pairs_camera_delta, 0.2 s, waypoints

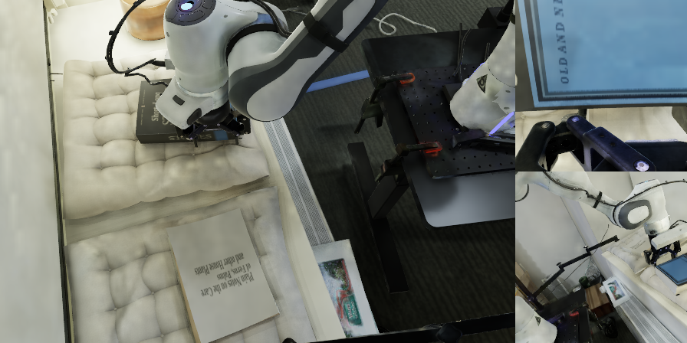R -86 -63 802, 4 46 89, 100 -8 0, 78. Camera 749, 0 -48 -88

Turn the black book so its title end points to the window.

position x=+3 y=-18 z=+7 rotation rx=-0.8 ry=-3.9 rz=-3.8
